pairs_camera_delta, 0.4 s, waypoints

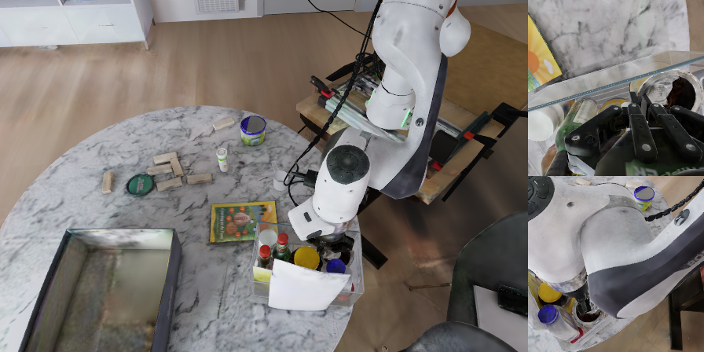R 142 179 802, 2 58 81, 92 32 -25, 10. Camera 842, 0 -60 -80

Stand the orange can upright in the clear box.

position x=-1 y=+14 z=+17 rotation rx=-1.5 ry=-0.8 rz=+0.0 grip=-9
